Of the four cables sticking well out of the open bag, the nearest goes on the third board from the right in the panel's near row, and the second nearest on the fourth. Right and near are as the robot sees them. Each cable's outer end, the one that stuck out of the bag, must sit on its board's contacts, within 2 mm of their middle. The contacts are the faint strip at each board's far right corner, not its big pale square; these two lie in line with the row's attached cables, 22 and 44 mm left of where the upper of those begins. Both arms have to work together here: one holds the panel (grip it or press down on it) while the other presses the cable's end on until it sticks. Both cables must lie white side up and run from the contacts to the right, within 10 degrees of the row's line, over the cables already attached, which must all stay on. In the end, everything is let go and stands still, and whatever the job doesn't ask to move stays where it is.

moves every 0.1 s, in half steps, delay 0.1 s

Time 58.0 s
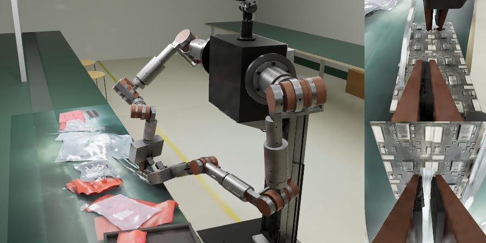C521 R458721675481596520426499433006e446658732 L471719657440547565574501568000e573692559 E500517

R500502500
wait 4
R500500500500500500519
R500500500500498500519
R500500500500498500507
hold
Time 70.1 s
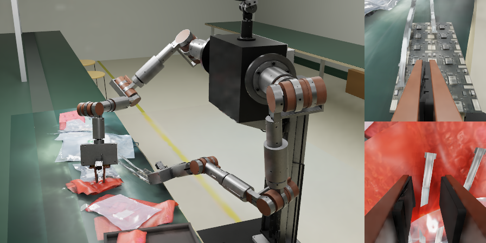C521 R420715636504595468401500489021e443656731 L471719657440547565574501568000e573692559 E500517

hold
hold
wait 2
R500500500500502500495
R500498500500502500495
R502500501500500500492
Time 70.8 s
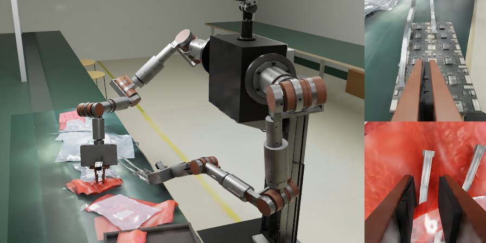C521 R420716636503595469401500489017e443656731 L471719657440547565574501568000e573692559 E500517

R500500500500500500493
R500498500500500500495
R501498498500500500495
R500500500500500500495
R500500500500500500495
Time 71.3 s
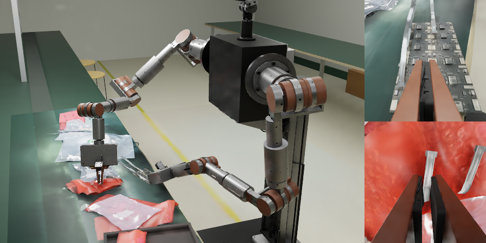C521 R420716636503595469401500489006e443656731 L471719657440547565574501568000e573692559 E500517

R500498500500500500495
R500498500500500500495
R500500500500500500506
hold
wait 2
R501496496
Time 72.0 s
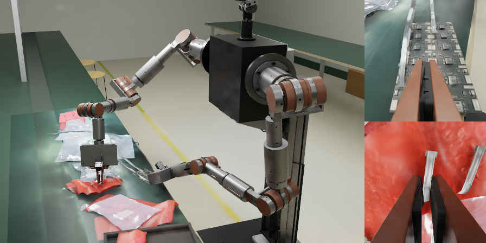C521 R420716636503595469401500489006e443656731 L471719657440547565574501568000e573692559 E500517

R500492494
R502490484
R503490475
R502494482
R502494484
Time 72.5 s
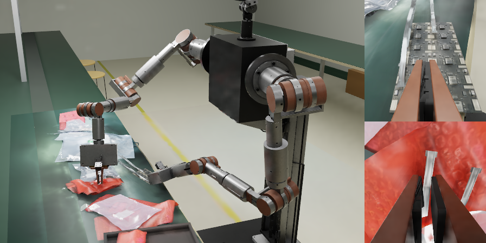C521 R420715632503595468401500489006e443655728 L471719657440547565574501568000e573692559 E500517

R502492477
R504490472
R504490476
R503490475
R503492474
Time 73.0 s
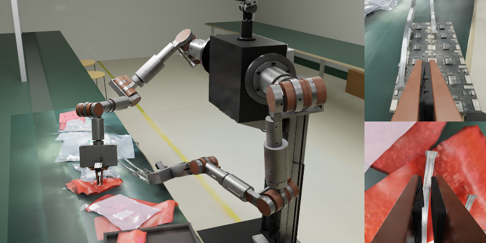C521 R421713626504595469401500489006e444653722 L471719657440547565574501568000e573692559 E500517

R504490472
R504490472
R504490472
R502492482
R502492482
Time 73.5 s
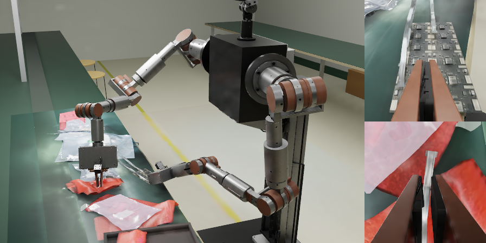C521 R422711620503595469401500489006e446649715 L471719657440547565574501568000e573692559 E500517

R503490475
R504488472
R504488472
R504488472
R504488472
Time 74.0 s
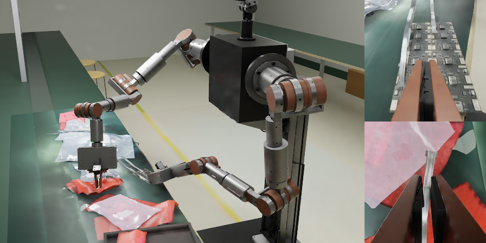C521 R423709614503595469401500489006e447646710 L471719657440547565574501568000e573692559 E500517

R502492484
R501488485
R501484479
R503482474
R503482475
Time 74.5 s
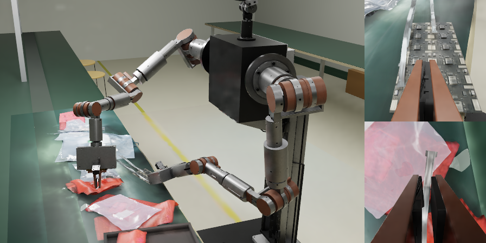C521 R423706608503595469401500489006e448642704 L471719657440547565574501568000e573692559 E500517

R503488486
R502482494
R499476496
R499472496
R499472502502500501500
